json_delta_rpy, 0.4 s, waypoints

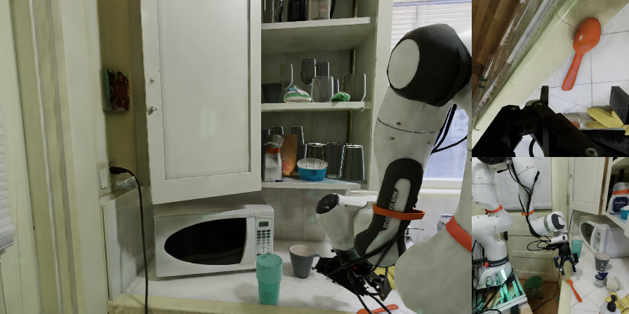R 324 -270 90, -9 -53 -84, 99 -12 -3, 67. Camera -71 447 573, 85 -52 -11, -52 -85 -1

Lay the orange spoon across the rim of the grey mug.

{"arm": {"position": {"x": 11.4, "y": -20.7, "z": -32.2}, "rotation": {"roll": 0.3, "pitch": -1.8, "yaw": -4.7}, "grip": 0.75}}
